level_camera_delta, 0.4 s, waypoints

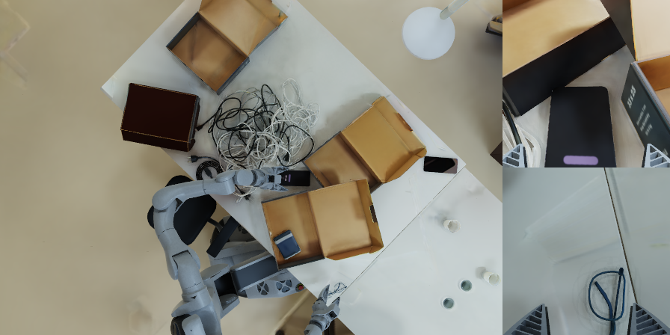R 362 1964 -585, 44 82 36, 64 0 -77, 67. L 136 1951 -35, 67 74 -4, -5 0 -100, 92. Base. Camera 2033, -2 100 1, 100 2 0

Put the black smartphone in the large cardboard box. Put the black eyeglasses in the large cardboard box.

R508519484499513501502 L540528501502499514501 B500500499
